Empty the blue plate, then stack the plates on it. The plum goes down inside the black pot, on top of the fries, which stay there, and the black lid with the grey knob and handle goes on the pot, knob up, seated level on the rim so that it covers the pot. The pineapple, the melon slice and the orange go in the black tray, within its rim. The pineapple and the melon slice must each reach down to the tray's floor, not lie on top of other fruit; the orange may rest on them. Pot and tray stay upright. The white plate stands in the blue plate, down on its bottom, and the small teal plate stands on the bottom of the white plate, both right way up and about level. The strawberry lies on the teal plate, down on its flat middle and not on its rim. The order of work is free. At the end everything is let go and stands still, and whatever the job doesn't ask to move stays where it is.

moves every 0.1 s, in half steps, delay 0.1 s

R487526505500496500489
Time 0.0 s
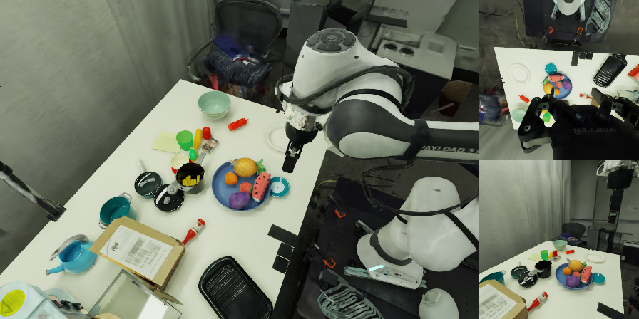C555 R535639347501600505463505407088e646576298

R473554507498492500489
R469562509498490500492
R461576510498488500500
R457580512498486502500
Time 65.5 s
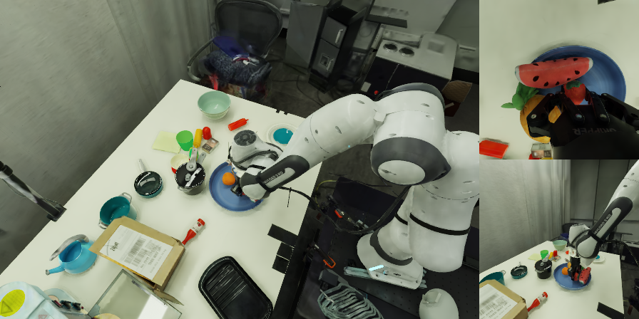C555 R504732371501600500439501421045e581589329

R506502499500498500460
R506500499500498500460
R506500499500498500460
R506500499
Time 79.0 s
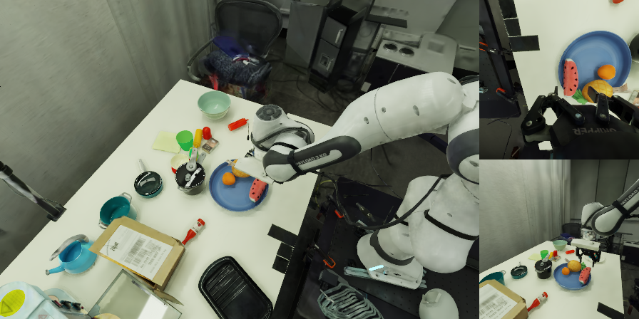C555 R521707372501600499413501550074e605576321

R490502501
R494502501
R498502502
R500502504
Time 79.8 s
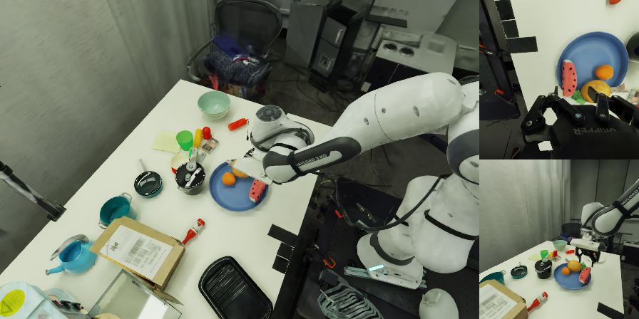C555 R520707372500600500414500551074e605576321

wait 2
R498532504
R499562506
R500562504
R502576502
R500582502
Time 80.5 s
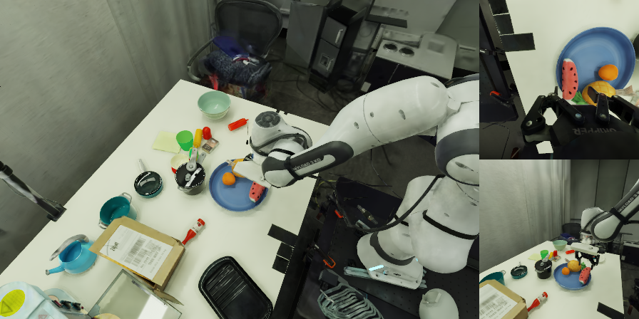C555 R520714372500600501414500551074e600578322

R498578500
R496576498
R496560496
R494546495
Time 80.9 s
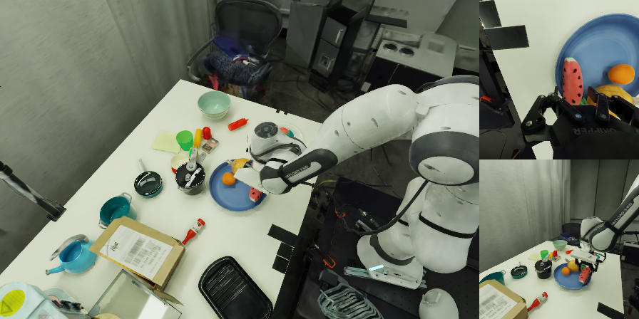C555 R521725373501600502414500552074e593581324

R494526495496496502500
R492510495496496504500
R490502497496496504500
R492502497
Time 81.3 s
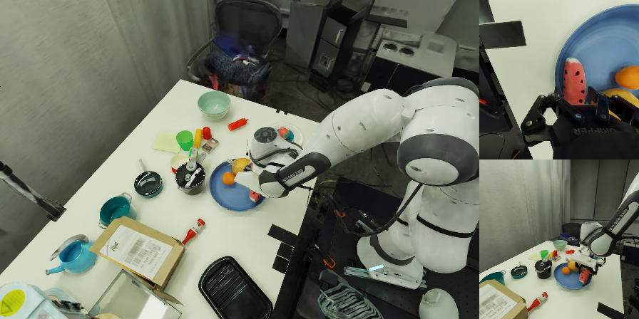C555 R521729373501600502414500551074e590583325

R492504495496498504460
R492504495496498502460
R494504495496498502460
R494504495496498502460
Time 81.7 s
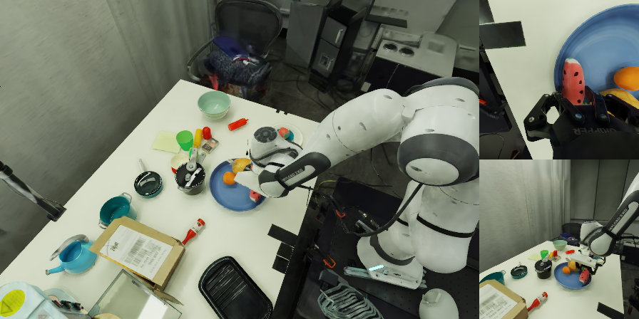C555 R520729373501600502414500551055e590583325

R496504498496498502460
R498504500498498502460
R498504500498498500460
R500502500500500500460
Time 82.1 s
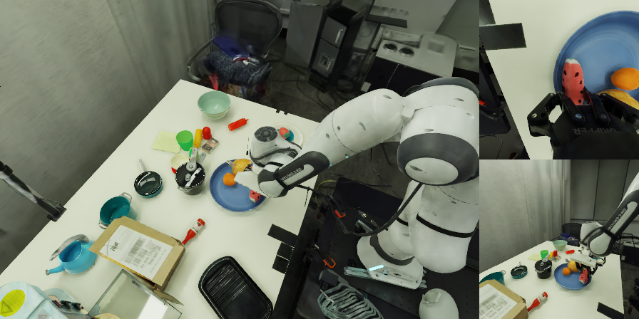C555 R520729372500600500414500550043e590583325

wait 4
R500474500
R500446500
R500404496500494500490
R503366490500486500490
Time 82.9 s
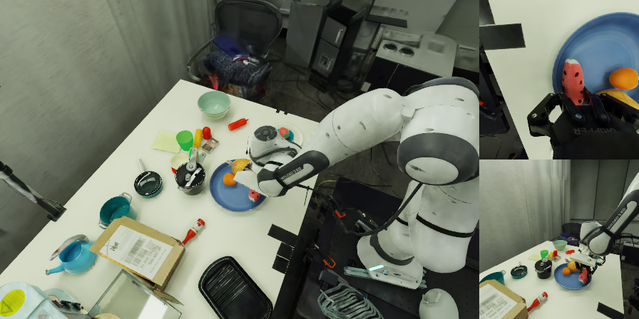C555 R519728373499600500413499550043e591582325

R504350456500476500490
R506350424502468500490
R508388398502466500490
R514428387502466500490
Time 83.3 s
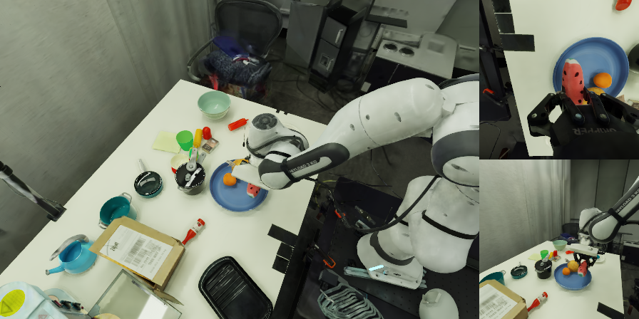C555 R515711368498600500409498540043e601577321

R520462387502468500490
R526480422502478498490
R524484426502478498490
R518484425502478500490
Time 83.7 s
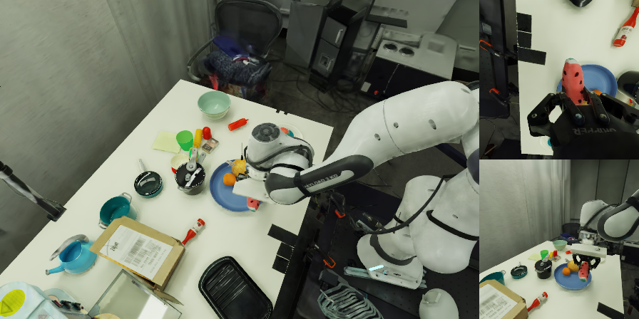C555 R514706353497600500404498527043e608575317

R513484413502474502490
R513482431502480502490
R512482427504478504490
R510482425504478504490
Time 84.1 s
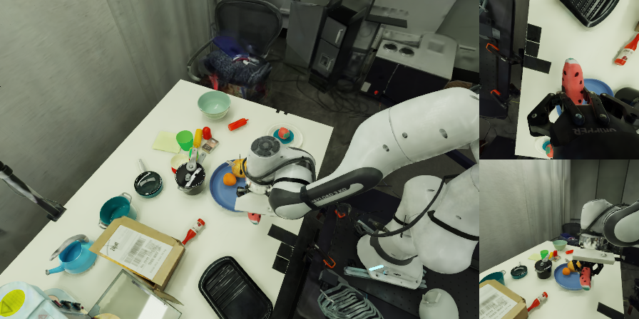C555 R514706341498600499401498517043e610574314

R507484412503474506490
R509484433504480504490
R507484430502478504490
R507484428502478504490
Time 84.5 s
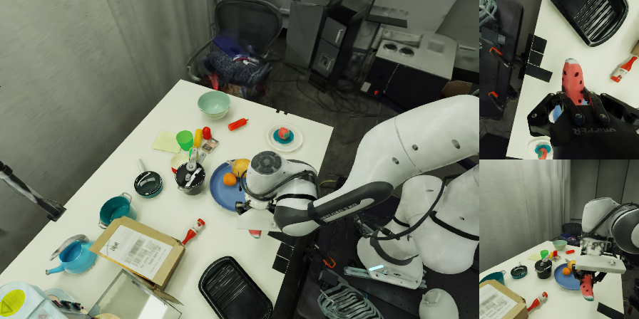C555 R513706329497600499400497506043e611574312

R505484416501474506490
R507484432501480506490
R507484428501480506490
R506484426499480506490
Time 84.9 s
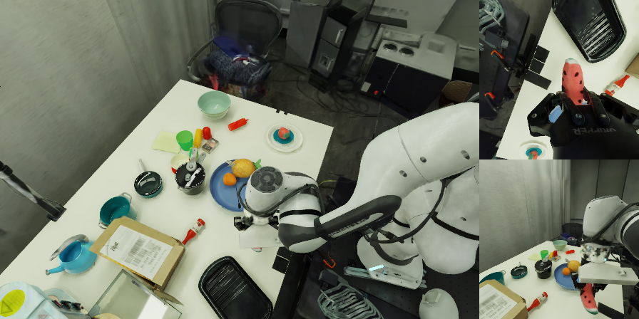C555 R511706318496600499400496495043e612574311

R505484414499476506490
R507484432499482506490
R505486430500480504490
R504486426500478504490
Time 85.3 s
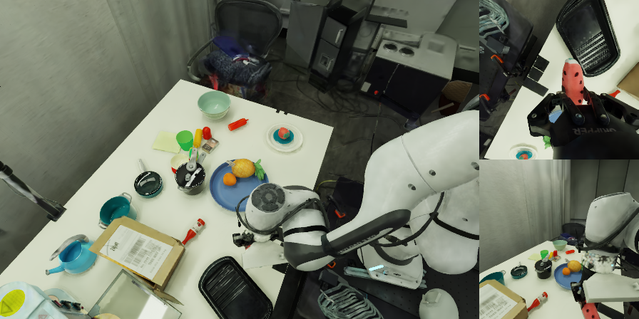C555 R510705307495600499401495485043e612574309

R501486416499476506490
R501486434499482506490
R497488429500480504490
R495490427500480504490
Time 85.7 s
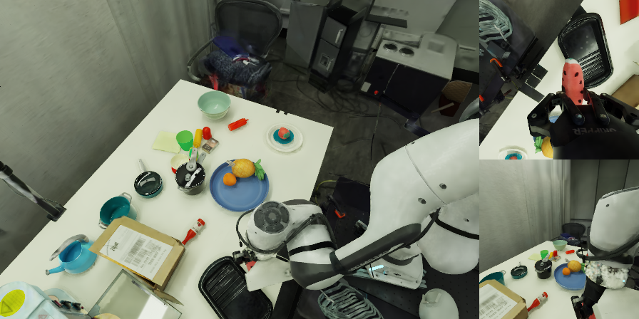C555 R510705295494600498404494474043e612574307

R491490415500476504490
R491490433498482504490
R489504431498480504490
R487518430498478502490
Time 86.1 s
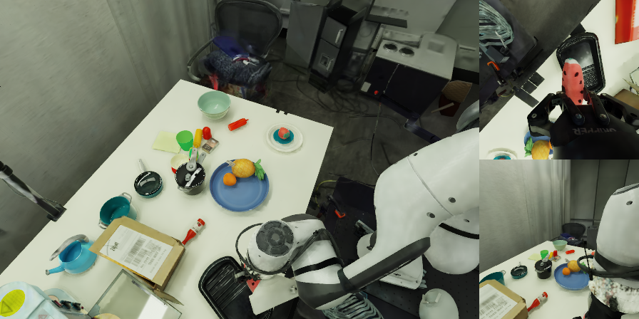C555 R510705284493600497407492465043e610574306

R486528422500474502490
R487552432500472502490
R487566450500472504490
R489572471500474504490
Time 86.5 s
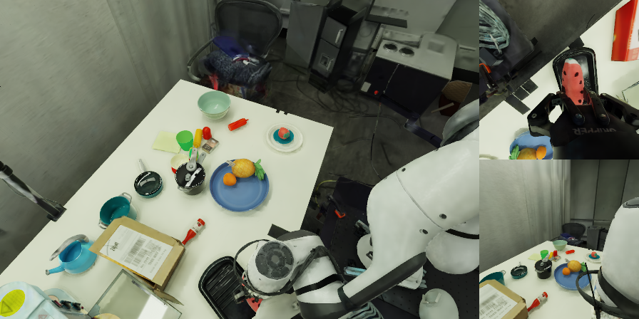C555 R509710273492600495412491454043e605576304

R489562487502480502490
R492552495502486502490
R492540499502490502490
R492530501504494504490
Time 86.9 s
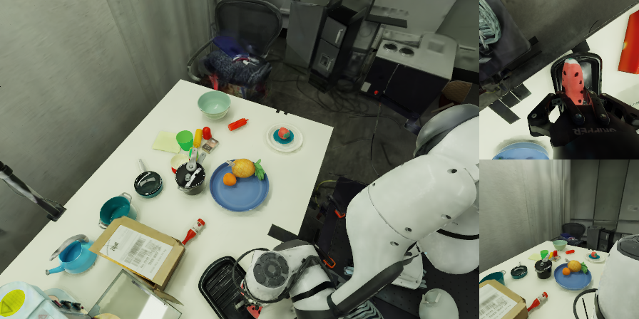C555 R509721270493600493416490447043e595579302

R492522503504494504490
R491516505504496502490
R491512507
R491510507
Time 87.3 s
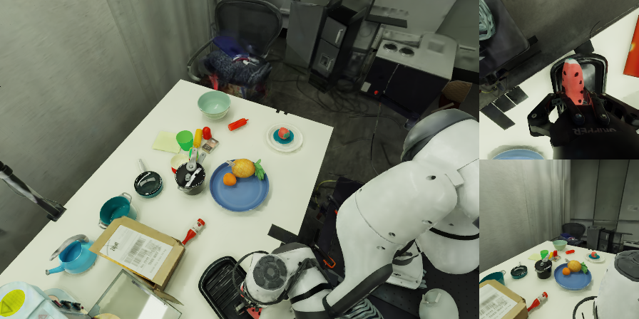C555 R509726269493599493417490445043e591581302

R491510507
R493512507
R495510508
R497506508
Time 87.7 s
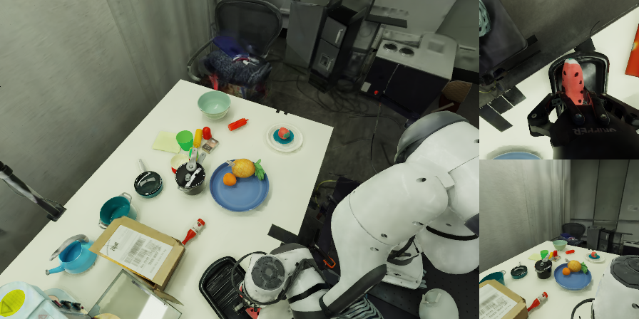C555 R508728270493599492417490445043e589582302

R497500506
R497496506
R499494506
R500494504
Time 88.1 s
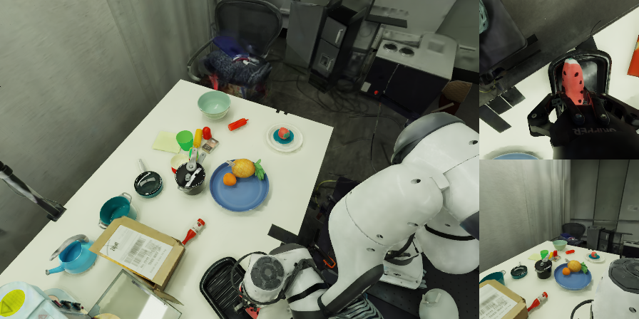C555 R508729270493599493418490444043e588582302

R500494502
R500494500
R500494502
R500494502
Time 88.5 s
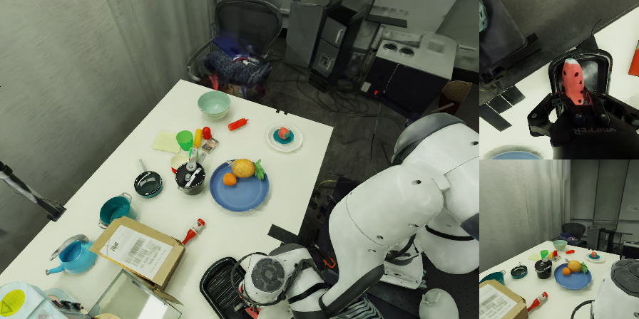C555 R508729270492600494418490444043e588582302

R500494502
R500494502
R502496500
R502498500
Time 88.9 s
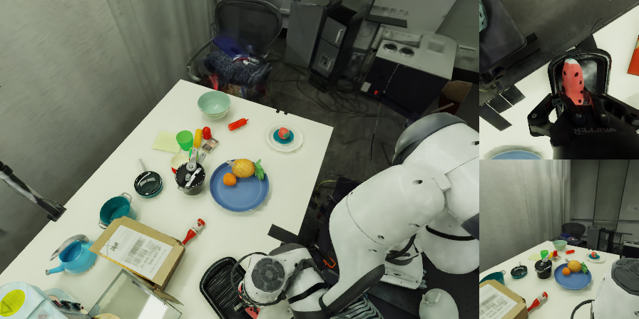C555 R507729270492599494417490444043e588582302

R504500500
R504500500
R504500500
R504500500
R504500500
R504500500
R504500500
R504500500
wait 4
R504500496
R509500491
R509500491
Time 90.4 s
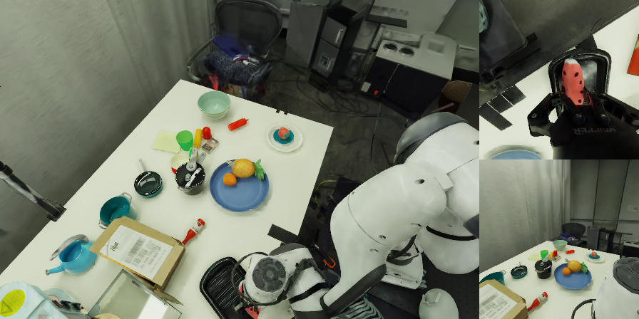C555 R508729270492599494417490444043e589582302

R507500495
R502500496500500500517
R502500498500500500517
R502502498500500500517
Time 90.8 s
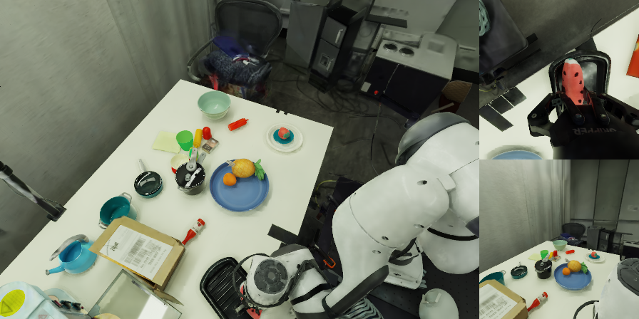C555 R508728269492600494417490444046e589582301

R502502498500500500511
R500500500
hold
hold
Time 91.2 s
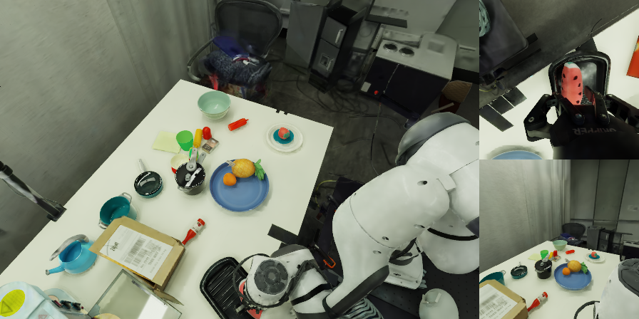C555 R509728269492600494418490444060e590581301

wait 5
R500480500
R500458500
R500426504500498500528
R503398510500496500528
R501390544500484498525
R502390579500470496515
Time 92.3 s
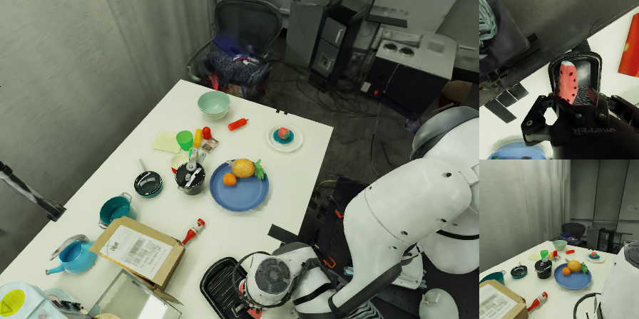C555 R508719270491599495418490444078e596579302

R504422601498466496505
R503454607498466496500
R505480603498466496500
R505496569498474496500
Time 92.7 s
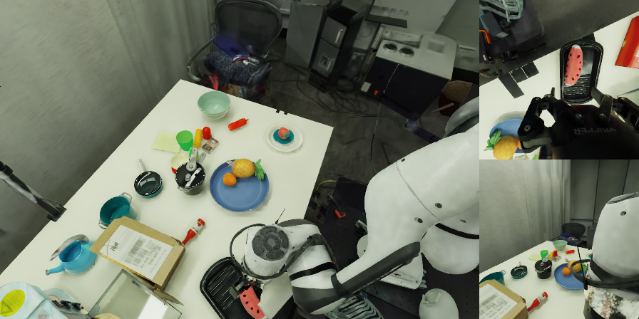C555 R507707284492600496426491433088e607575305

R503500567496474496500
R501500568496472496500
R497498584496470496500
R497496566496476498500
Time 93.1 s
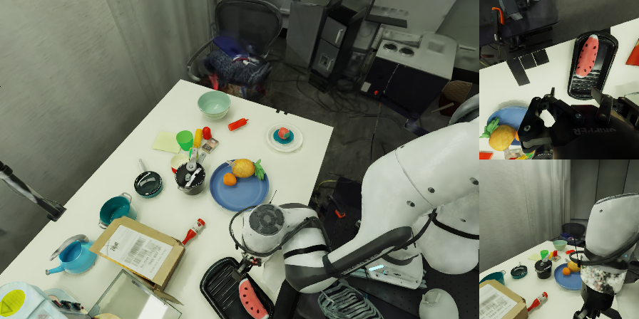C555 R508707295495600496435493424088e608575307

R495494570496476498500
R495494572496472498500
R493494584496470498500
R491494565496476498500
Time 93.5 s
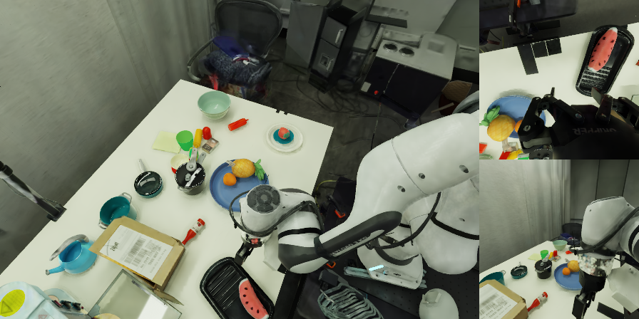C555 R508707307496600496444494418088e608574309

R489492569496476498500
R487492571496472498500
R485494585498470498500
R485496569496476498500
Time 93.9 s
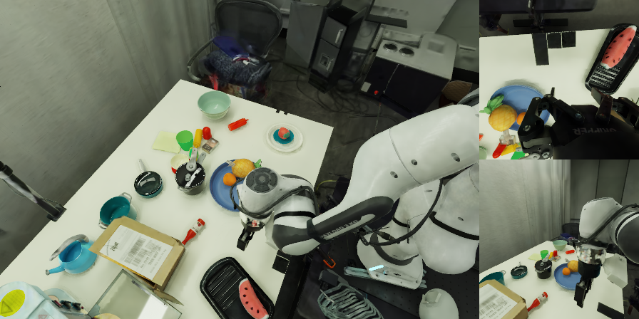C555 R509706318497600496453495412088e608574311

R484498573498474498500
R482502577498472498500
R481504589498468498500
R480506574498476496500
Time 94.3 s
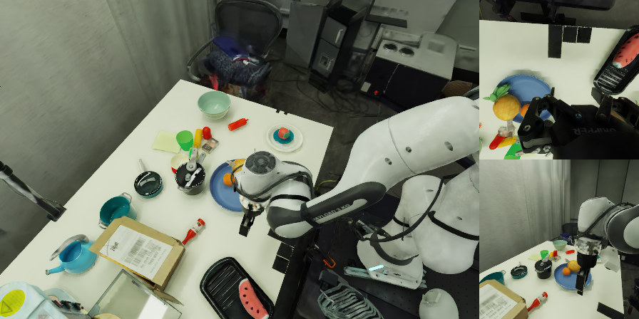C555 R509705329497600497463496407088e608575313

R480506578498474496500
R479506582498472496500
R478504594500468498500
R480506578500474498500
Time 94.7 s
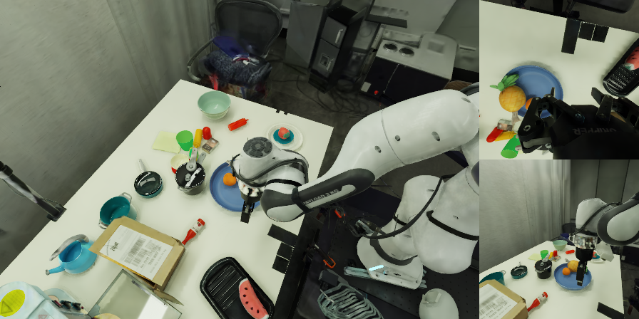C555 R508705340498600497473496404088e606575315

R481506583500474498500
R481506587500472496500
R480506598500468496500
R479506582500474496500
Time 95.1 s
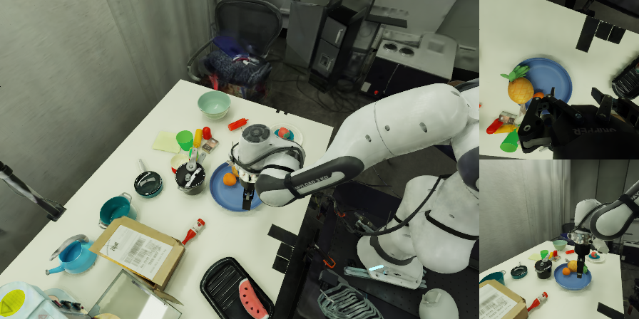C555 R508705351498600497484497401088e604576317

R481506587500474498500
R481508590500470498500
R482506601500468498500
R481508583500474498500
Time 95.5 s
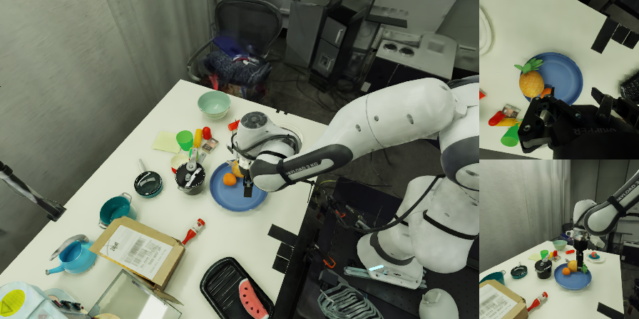C555 R507704363499600498495498400088e601577320

R481508585500474498500
R479508588500470498500
R478508594500468498500
R479508582500474498500
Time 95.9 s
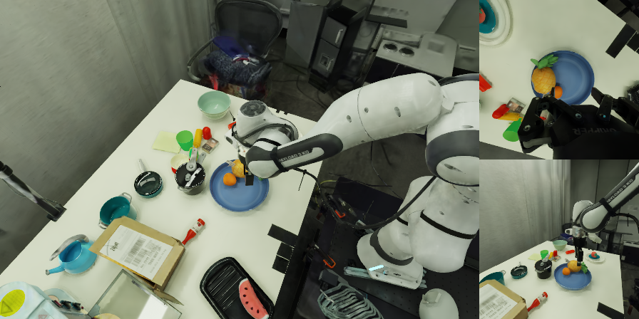C555 R507704374499600500506500400088e598579323

R480508576498478498500
R481510566498480498500
R480508560498482498500
R480508554498484498500
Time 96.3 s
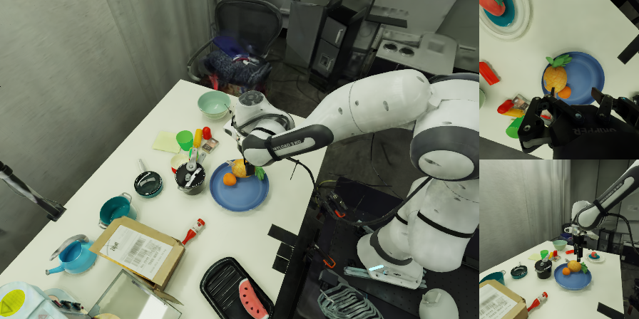C555 R507704384500600501515501401088e595581326

R481508546498486500500
R482510540498488500500
R484510537498488500500
R484510535496490500500
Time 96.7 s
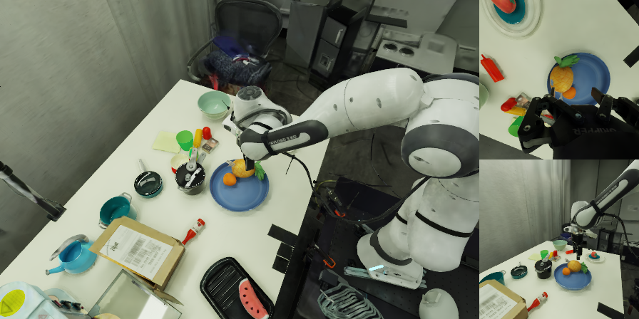C555 R506704389500600501519501402088e593582328

R484508535496490500500
R484508535496490500500
R485508529496490500500
R484508520496492500500
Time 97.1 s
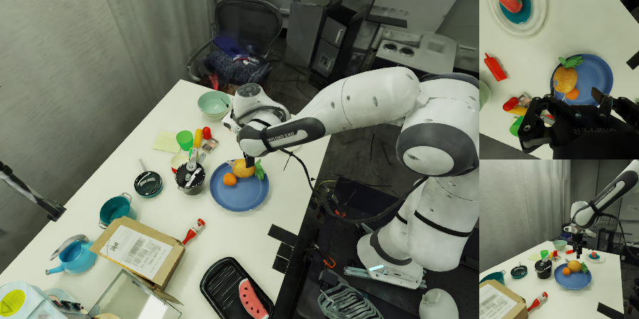C555 R506704392501600501521501402088e592583329

R484510514496494502500
R485510512496494502500
R485510512496494502500
R485508512496494502500
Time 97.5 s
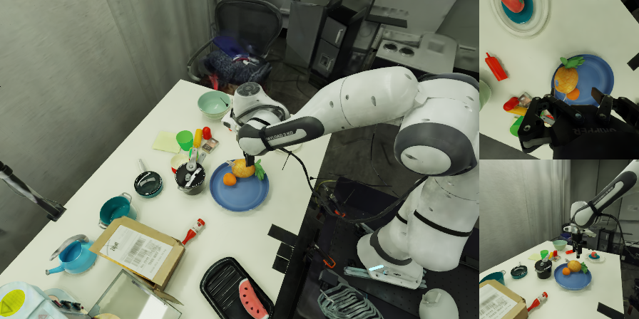C555 R506704393501600501522501402088e591583329

R487508513
R491506509
R495504506
hold
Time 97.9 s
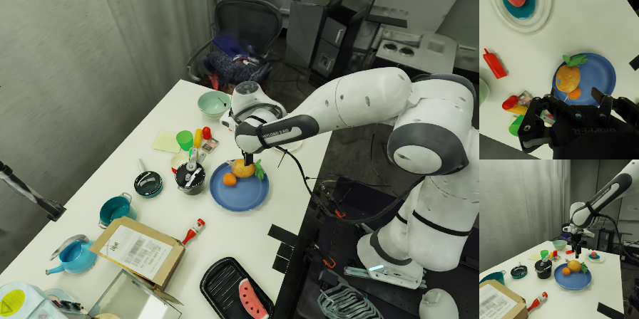C555 R504705394500600500524500403088e589584330

hold
R502496496
R502496496
R502498496
R502498496
R502498496
R502498496
R502498496
R502498496
R502498496
R502498496
R502498496
R502498496
R504500496
R502500496
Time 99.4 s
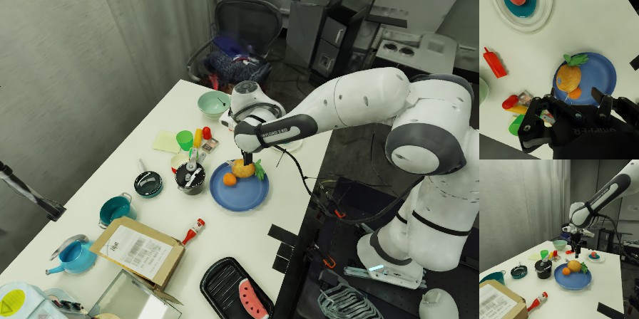C555 R504705395500600500525500403088e589585331

hold
hold
hold
hold
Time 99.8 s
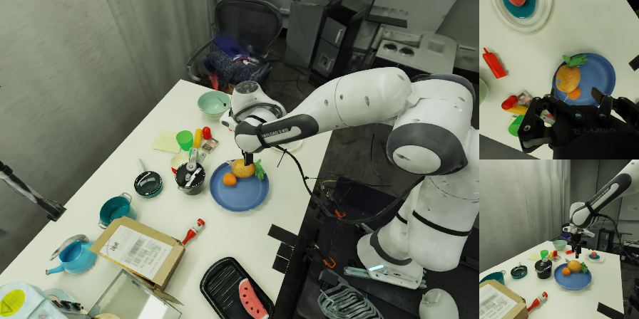C555 R504705394500600499525499403088e589584331

hold
R500530502
R502560504
R499564506
R495584510
R491594513
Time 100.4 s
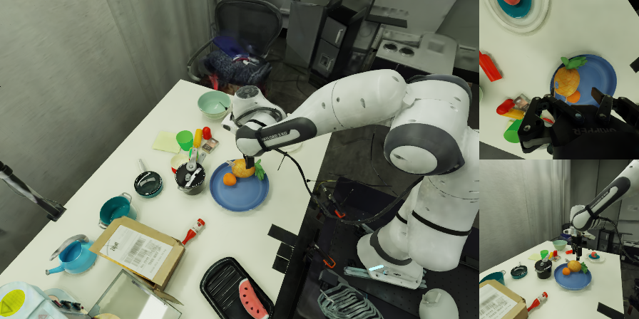C555 R506710393501600499524498403088e588585331

R488576515
R488574515
R488568517
R488560517
